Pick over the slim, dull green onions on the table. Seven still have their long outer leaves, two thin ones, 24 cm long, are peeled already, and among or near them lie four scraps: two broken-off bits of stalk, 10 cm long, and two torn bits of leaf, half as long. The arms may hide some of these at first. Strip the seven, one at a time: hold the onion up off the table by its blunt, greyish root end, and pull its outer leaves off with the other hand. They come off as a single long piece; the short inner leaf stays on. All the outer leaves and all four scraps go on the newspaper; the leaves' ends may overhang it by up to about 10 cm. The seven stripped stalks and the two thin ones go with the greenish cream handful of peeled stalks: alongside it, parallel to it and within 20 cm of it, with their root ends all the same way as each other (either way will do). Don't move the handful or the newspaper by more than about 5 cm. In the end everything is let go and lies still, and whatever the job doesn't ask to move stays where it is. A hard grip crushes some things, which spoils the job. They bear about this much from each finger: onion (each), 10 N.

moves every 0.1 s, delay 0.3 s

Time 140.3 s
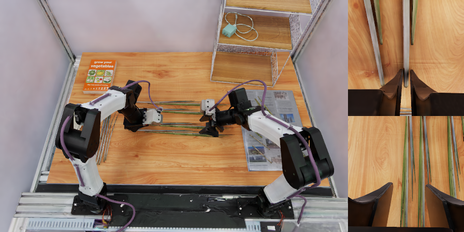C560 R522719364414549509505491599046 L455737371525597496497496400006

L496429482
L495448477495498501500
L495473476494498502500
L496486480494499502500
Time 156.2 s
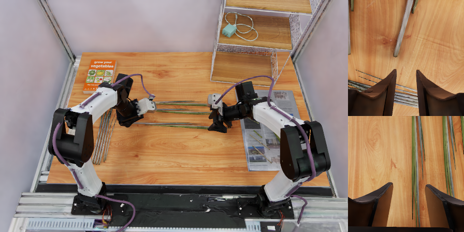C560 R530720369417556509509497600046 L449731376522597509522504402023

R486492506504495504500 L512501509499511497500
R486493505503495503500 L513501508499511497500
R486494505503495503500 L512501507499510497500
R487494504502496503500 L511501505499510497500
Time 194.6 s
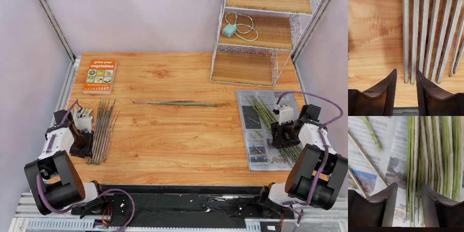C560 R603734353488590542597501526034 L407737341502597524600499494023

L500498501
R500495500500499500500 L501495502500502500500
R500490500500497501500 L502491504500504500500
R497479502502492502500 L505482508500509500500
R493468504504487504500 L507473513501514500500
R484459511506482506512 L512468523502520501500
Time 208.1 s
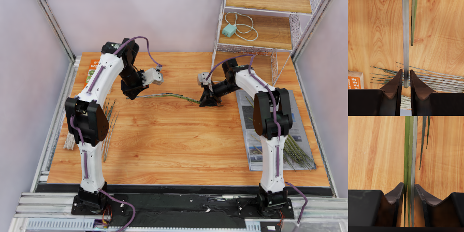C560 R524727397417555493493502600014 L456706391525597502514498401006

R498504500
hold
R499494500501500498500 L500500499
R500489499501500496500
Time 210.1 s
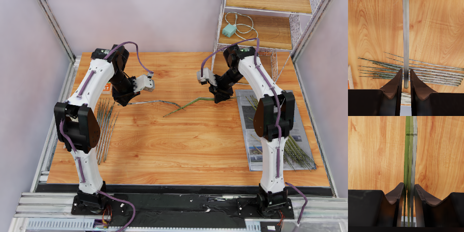C560 R541715394448585494496505600013 L447707384524597500514497401006

R534448489502527501500 L478489476501489499500
R535455489501529501500 L476491475502484499500
R536464489500530500500 L473495475502477499500
R536469492500530499500 L472497478504473499500
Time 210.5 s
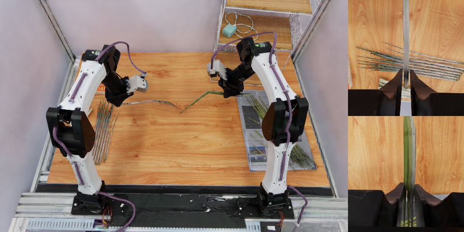C560 R549702393447584505512501599013 L441703380524597503517499401006

R538472497501531498500 L472498480504470499500
R538473499502531498500 L471499481505469499500
R540475499503531497500 L470500482505468500500
R540477498504531497500 L469501482505468500500
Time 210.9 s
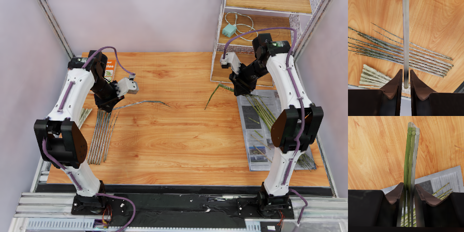C560 R557696390449585515536505593013 L434702374524597508534500406006

R541480498504531497500 L469501482505468501500
R542483499505531497500 L469501482505468501500
R543486500505532497500 L469501482504468501500
R544488501505532496500 L469501482504468501500
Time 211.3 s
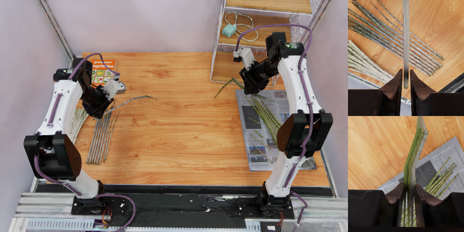C560 R568693389458587527563507577013 L424702367521596519562502421006

R544488501505532496500 L469502482504468501500
R544487502506531495500 L469503481504468501500
R540494498506529495500 L468503481504468501500
R537500494506527495500 L468503482505468501500
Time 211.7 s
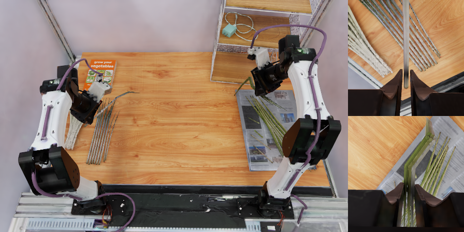C560 R578693387467588534580507559013 L417702362515595527579504439006

R530509487507522495500 L470504483505470501500
R525515484508517495500 L473506484504472501500
R520511488510512495500 L479506488503478501500
R519509487512508494500 L484513490503482501500
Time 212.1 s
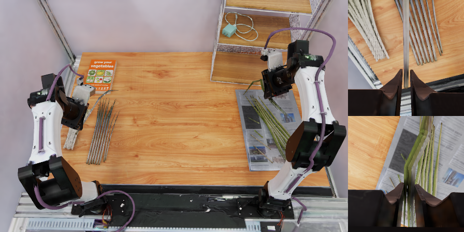C560 R588698384480590539594506534013 L407702355506594533595505468006

R520507487514506493500 L489521490502486502500
R521511481514505493500 L491527489502487502500
R518503489512504493500 L492520493503490502500
R519502490513502492500 L493524496503492503500
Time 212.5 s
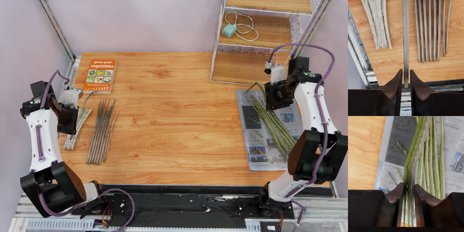C560 R590708375484590541596505526013 L403705351501594535599505484006

R520504489513501491500 L495531497504494503500
R522512479512500491500 L499541494503495503500
R521507482511500492500 L498535495502495503500
R520507486511499492500 L497533498502496502500
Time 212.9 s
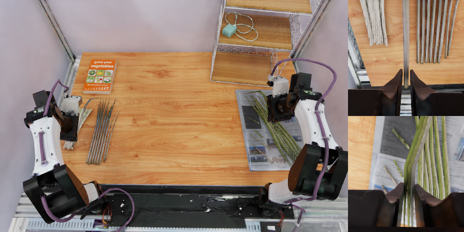C560 R592714368488588546597502523013 L402713348499594535599505490006

R519510489510498493500 L497532500501496502500
R517514485508497493500 L499537497499496501500
R514507492507497494500 L499528497498497501500
R510505499505497496500 L498524498497496500500
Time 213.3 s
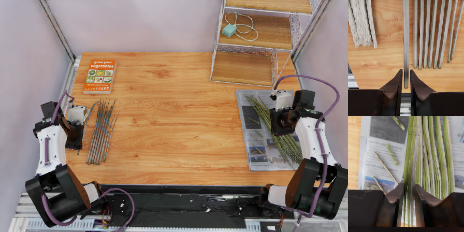C560 R596720359491587548598498520013 L404723345500594533599504490006

R508504504504497498500 L497519499497497500500
R507508503502497499500 L498520497495497499500
R506512500500497500500 L500520494494497499500
R506508501 L500515495496497500500
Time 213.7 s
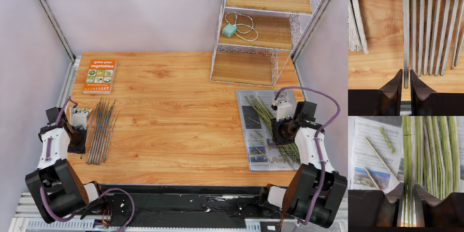C560 R598725353493587548598496520013 L404730344501595531600502491006

R505506502501498499500 L499512495497497500500
R505504504501498499500 L499510495498497501500
R504505504500498499500 L499510494497497500500
R504507503499498500500 L500510494497497500500
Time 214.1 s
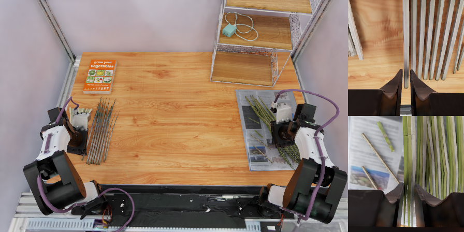C560 R598729352491589545598499521013 L404734343503596527600500491006

R504505503 L500510494497497500500
R504503504501498499500 L500509495497498501500
R504502504501498499500 L500508495498498501500
R504501504 L500507495498497501500
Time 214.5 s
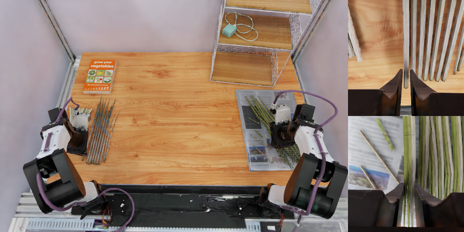C560 R598732351490590542598501521013 L405735343503597525600499491006

R505499504502498499500 L499507495498497501500
R505497505503498498500 L499507495498497501500
R505496505504498498500 L499506495498498501500
R505496505504498498500 L499504497
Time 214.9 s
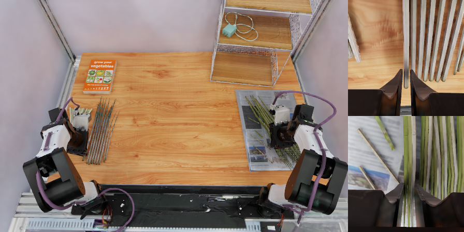C560 R598734351489591539598503521013 L405735343504597525600499492006

R505496505504498498500 L499502499
R504496505503498498500
R503497504503499499500
R502497503
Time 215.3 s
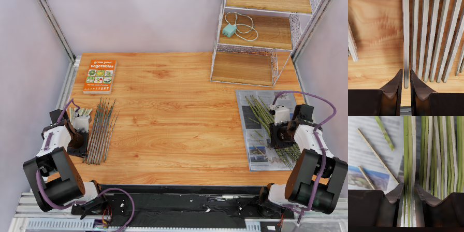C560 R598734351489591540598502522013 L404737342502597523600499493006

R501497502
R501498501
R500498501
hold
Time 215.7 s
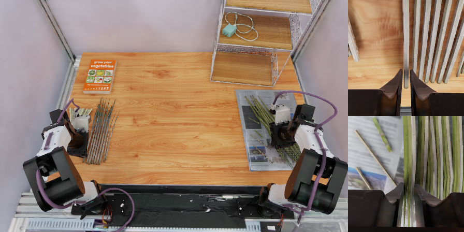C560 R599734352489590541597501523013 L404737342502597523600499494006

hold
hold
hold
hold
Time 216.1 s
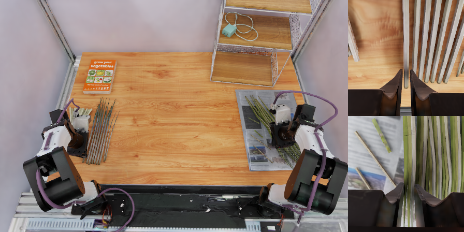C560 R599733352489590542597501523013 L404737342502597523600499494006

hold
R500500500500500500515 L501500499500500500518
R500500500500500500515 L501500499500500500518
R500500500499500500512 L501500499500500500514
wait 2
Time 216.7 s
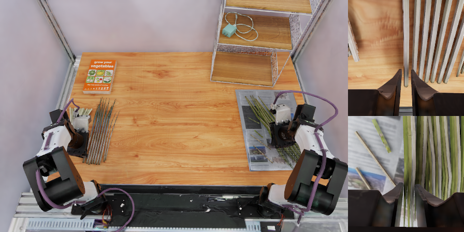C560 R599733352489590542597501523027 L404737342502597523600499494023

hold
hold
R500494499 L500493500
R500488500 L500487500
